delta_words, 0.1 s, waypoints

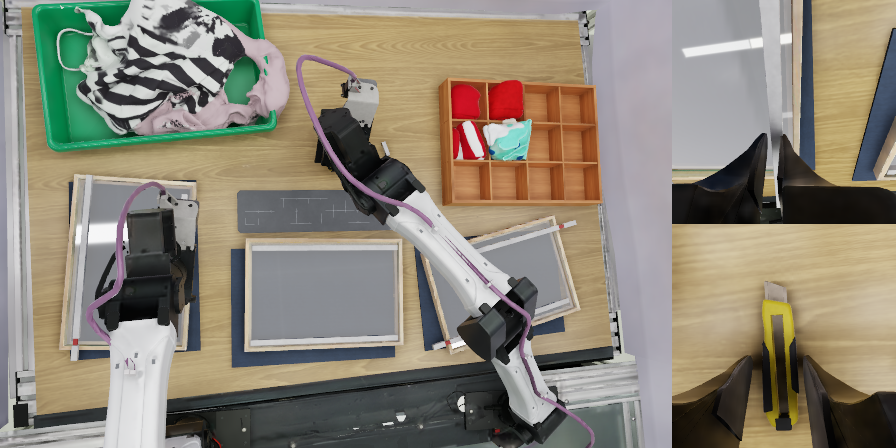R 152 843 217, -4 75 67, 100 4 1, 42. L -123 808 -46, -1 99 16, 100 2 -6, 9. Camera 864, 18 98 7, 98 -18 0

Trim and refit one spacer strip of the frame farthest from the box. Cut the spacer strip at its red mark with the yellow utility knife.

R right 5 down 2 away 10 tipaway 3 cw 2 tipright 1 L right 5 up 3 away 2 cw 1 tipright 1 close 9
